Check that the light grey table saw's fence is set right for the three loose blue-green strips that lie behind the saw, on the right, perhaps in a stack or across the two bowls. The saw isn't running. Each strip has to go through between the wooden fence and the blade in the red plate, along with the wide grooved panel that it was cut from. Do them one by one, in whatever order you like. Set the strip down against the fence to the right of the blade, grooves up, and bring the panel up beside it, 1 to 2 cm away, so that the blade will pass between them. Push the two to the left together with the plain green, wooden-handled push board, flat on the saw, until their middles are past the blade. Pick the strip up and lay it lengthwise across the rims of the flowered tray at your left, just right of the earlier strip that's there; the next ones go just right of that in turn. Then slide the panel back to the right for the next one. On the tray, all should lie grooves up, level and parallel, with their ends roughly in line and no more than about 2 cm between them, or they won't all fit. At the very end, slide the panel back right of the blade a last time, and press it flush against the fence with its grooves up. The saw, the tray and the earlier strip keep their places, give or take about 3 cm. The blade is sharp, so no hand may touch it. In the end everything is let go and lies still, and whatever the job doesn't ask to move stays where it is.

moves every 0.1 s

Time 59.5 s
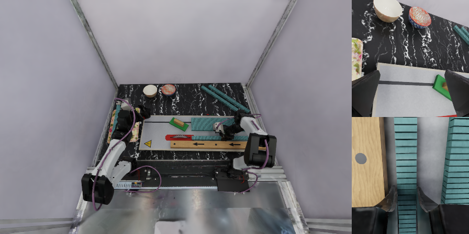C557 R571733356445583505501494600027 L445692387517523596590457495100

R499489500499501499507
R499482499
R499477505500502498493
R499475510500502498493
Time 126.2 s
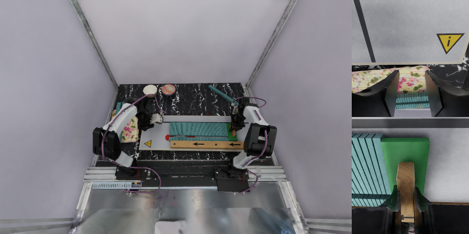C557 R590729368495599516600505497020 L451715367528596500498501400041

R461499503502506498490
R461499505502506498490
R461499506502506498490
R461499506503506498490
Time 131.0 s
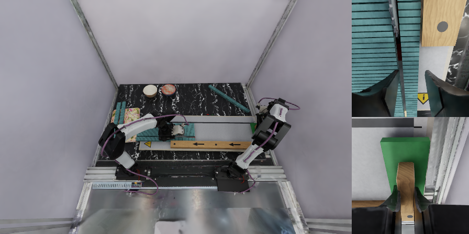C557 R634728367500599517600500498020 L481727354528596499498499400041

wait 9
L500503500501500499500
L500506501502500498500
L497511498501500500500
L493515495500500501500
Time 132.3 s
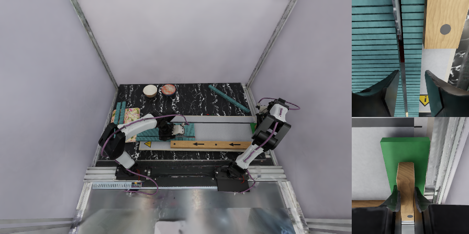C557 R634728367500599517600501498020 L482727355528596500498501400041

L492513494
L494509495
L497505497
L497503498
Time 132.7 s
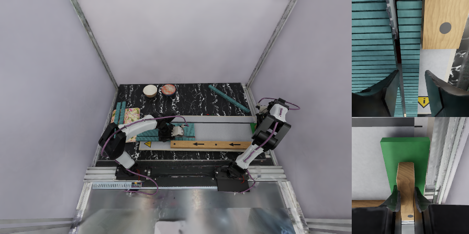C557 R634728367500599516600501498020 L481729354527596500498500400041

L497504497
L496504497
L497503497
L498500499
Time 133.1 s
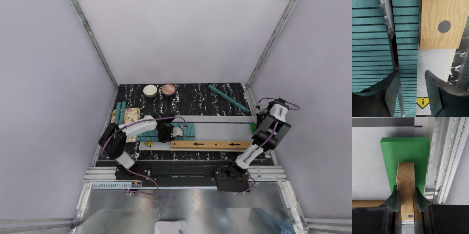C557 R634728367500599516600501498020 L480731353527596499498500400041

L500498500
L500498500
hold
hold
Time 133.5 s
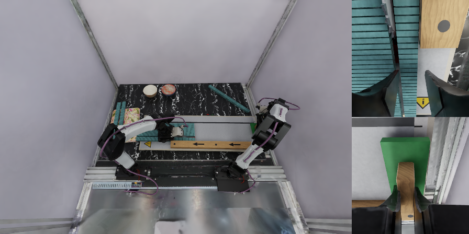C557 R634728367500599516600501498020 L480730353528596500498501400041

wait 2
L501504501
L502507502
L502509501
L502511501
L500512500
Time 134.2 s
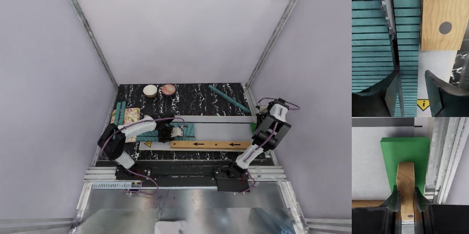C557 R634728367500599516600501498020 L480731353528596501498501400041

L499512499
L499510499
L500508499
L501505500
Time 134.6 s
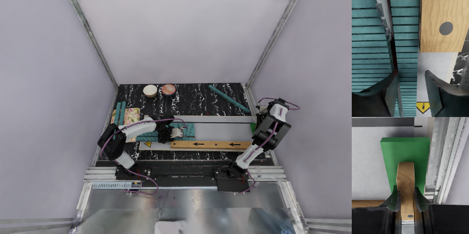C557 R634728367500599516600501498020 L480733353528596501498501400041

L501505500
L500505500
L500505500
L500505500
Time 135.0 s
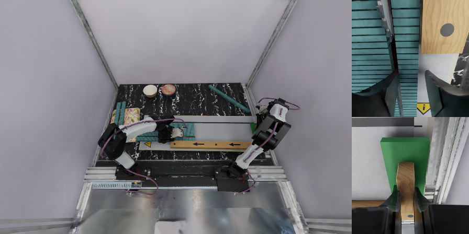C557 R634728367500599516600501498020 L480733353528596501497501400041

L500503500
hold
hold
hold
hold
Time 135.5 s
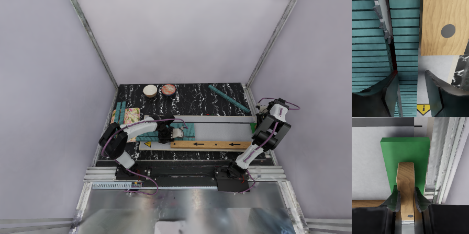C557 R634728367500599516600501498020 L480734353527596500497500400041

R500504498501499499490 L501499503500500500486
R500509496 L502498505500501500486
R499508496 L502498506500501500475
R498506496 L501498504499500500484
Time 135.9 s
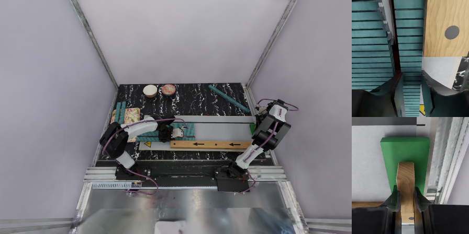C557 R633730366499599516600501498020 L480734354527596500498501400027

R500501499501500499514 L500495502499500499487
R501500499501500499506 L499492499499501499487
R500498498501500500527 L495485497498501501487
R499496497500499500518 L491479494497501502490
